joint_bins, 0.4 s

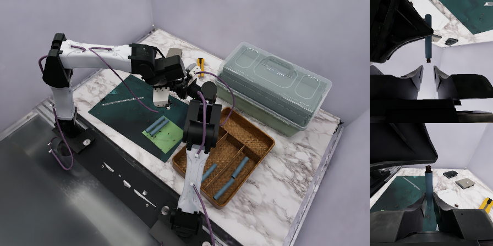R joints 27 136 76 75 -65 12, 400 71 140, -4 99 12, 100 4 2, 17. L joints -48 110 100 -63 -37 99, 384 87 222, 61 25 -75, -57 80 -19, 28. Camera -58 -349 831, 41 32 -85, 62 -79 0

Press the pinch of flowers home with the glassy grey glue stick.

128 128 128 128 128 128 31 142 104 99 139 155 93 86
